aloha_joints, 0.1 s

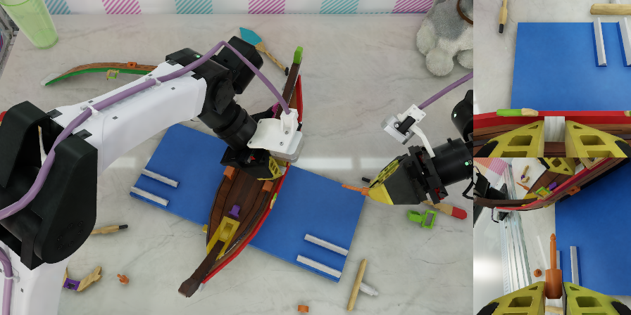R joints -6 105 69 -82 -56 -69, 254 -193 138, -19 85 -50, 65 -27 -71, 11. L joints -35 126 100 -53 42 74, 316 -47 93, -27 -62 -73, -92 39 1, 14. Camera 12 2 714, 46 3 -89, 1 -100 -2
[-0.611, 2.198, 1.747, -0.929, 0.731, 1.294, 0.15, -0.098, 1.834, 1.201, -1.439, -0.970, -1.199, 0.12]

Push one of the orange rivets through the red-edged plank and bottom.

[-0.610, 2.203, 1.759, -0.936, 0.721, 1.290, 0.00, -0.098, 1.834, 1.201, -1.439, -0.970, -1.199, 0.00]
